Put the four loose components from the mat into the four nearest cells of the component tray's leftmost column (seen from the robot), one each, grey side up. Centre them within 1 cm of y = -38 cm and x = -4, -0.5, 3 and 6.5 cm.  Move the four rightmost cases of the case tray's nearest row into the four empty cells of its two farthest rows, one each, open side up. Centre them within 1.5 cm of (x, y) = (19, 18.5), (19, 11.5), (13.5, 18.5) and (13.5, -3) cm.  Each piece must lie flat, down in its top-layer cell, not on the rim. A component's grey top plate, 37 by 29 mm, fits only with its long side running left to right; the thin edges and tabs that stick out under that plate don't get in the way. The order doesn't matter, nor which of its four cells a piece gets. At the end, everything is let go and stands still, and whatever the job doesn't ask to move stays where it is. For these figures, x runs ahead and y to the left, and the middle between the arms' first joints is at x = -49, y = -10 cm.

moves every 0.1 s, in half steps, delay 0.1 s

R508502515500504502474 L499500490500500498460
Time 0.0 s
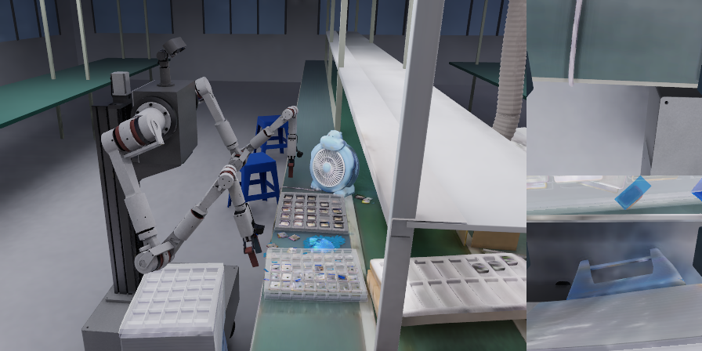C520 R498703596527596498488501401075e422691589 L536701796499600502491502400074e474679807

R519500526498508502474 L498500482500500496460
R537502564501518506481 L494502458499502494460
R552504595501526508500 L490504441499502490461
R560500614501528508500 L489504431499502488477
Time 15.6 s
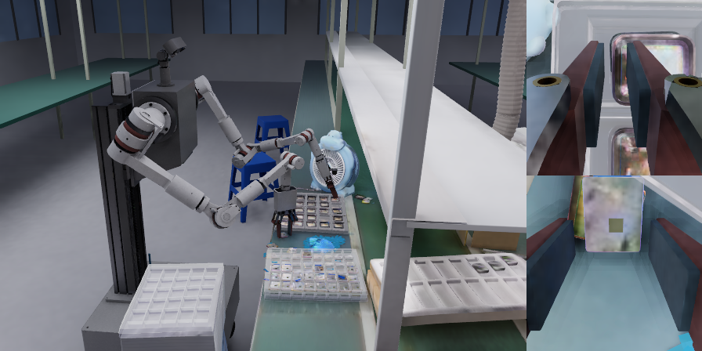C520 R522718673499600501591500542031e464673619 L587713763541591496491499400011e484672807

R500500500500500500487
R500500500500500500492
R500500500500500500492
R500500500500500500492
R500480500 L502480500
R500460500 L504460500
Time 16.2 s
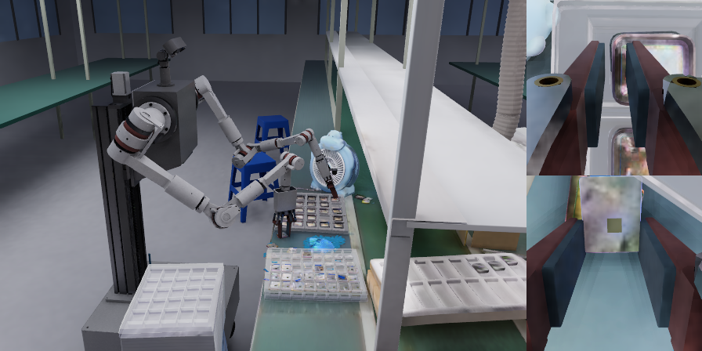C520 R522718672499600500591501542028e465672619 L586713763540591496491500400011e484672807

R505446487500504500490 L487444487
R505436475502508500490 L467434475
R512430444502514498490 L432452445
R517430414500522498490 L403474422500502500500
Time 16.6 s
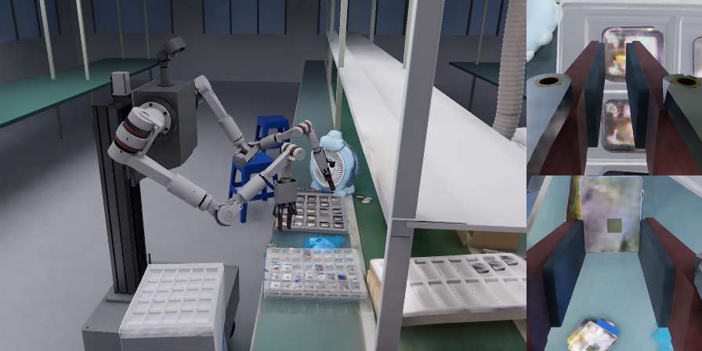C520 R523703664499600501594501534028e468669615 L576700756541591497491500400011e483673802

R520458399500526500490 L386492409500506500500
R520486399500526500490 L384496406
R515498396500526500490 L380502406
R515500396500526500490 L380502406498504500500
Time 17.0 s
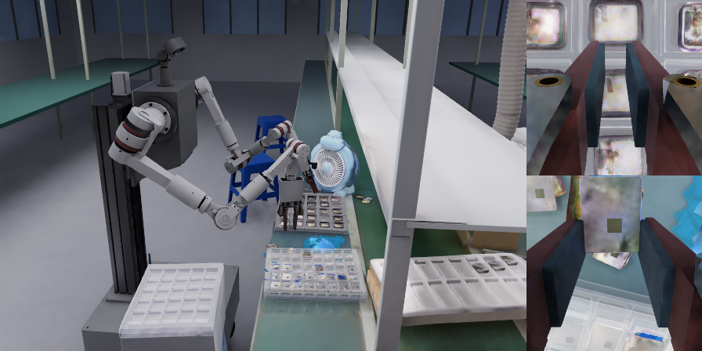C520 R527699645499600501598500518028e469668605 L555699739541591496490501401011e476679793

R515502396500526500490 L382502406
R515502396500526500490e485504455 L382502406500506502500
R513504416500520500490e488504467 L403504422
R509504437500516500490 L425504439
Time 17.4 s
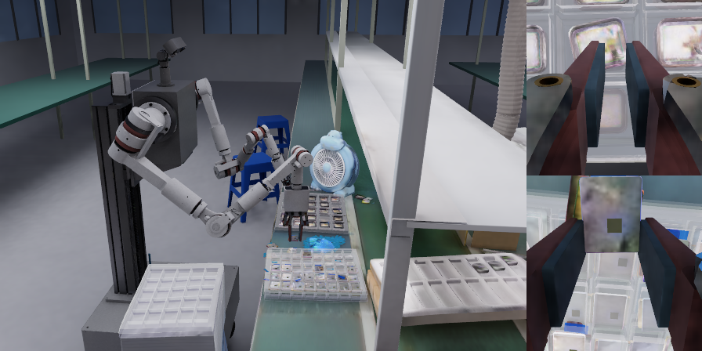C520 R531699624500600501600500499028e466669595 L530700720540591495487500401011e467684782

R504512461500510500490 L454512465
R502520482 L476520480
R499520494 L493520495
R500516498 L500518498
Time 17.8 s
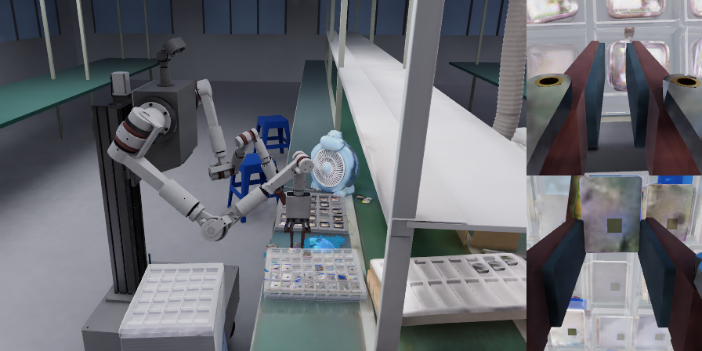C520 R531702620500600501600500496028e464669592 L525703715540591494486500401011e463685779

R500510500 L500510502
R500504500
hold
hold
